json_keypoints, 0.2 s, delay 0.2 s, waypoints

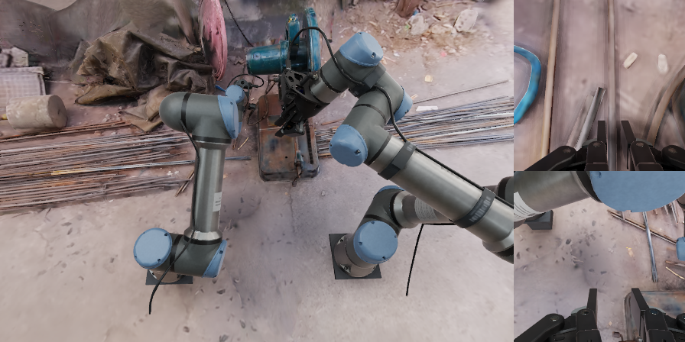R 281 -47 530, 0 50 -87, 100 -1 0, 32. L 767 65 32, 49 -11 -87, -22 -98 0, 15. Camera -196 35 1200, 46 -2 -89, -3 -100 1
{"right": {"points": [280.1, -106.2, 634.5, 254.8, -46.4, 530.4, 306.3, -46.7, 530.4]}, "left": {"points": [708.9, 77.7, 136.1, 763.5, 47.3, 32.1, 771.2, 81.7, 32.1]}}

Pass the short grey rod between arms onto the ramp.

{"right": {"points": [280.0, -105.9, 634.3, 254.2, -46.2, 530.2, 306.6, -46.4, 530.2]}, "left": {"points": [709.1, 77.0, 133.4, 764.2, 46.4, 29.9, 771.9, 80.4, 29.8]}}
